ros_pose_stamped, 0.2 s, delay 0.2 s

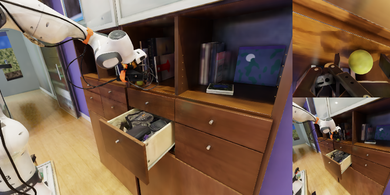R 637 90 18, 51 37 -77, -59 80 -1, 69. Camera 166 -613 238, 55 76 -35, 79 -61 -8
pose: {position: {x: 0.6368, y: 0.0902, z: 0.0177}, orientation: {x: -0.295, y: 0.894, z: 0.103, w: 0.322}}
gripper: {position: 0.0691}

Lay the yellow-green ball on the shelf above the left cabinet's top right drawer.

pose: {position: {x: 0.6364, y: 0.0906, z: 0.0187}, orientation: {x: -0.299, y: 0.891, z: 0.107, w: 0.325}}
gripper: {position: 0.0287}
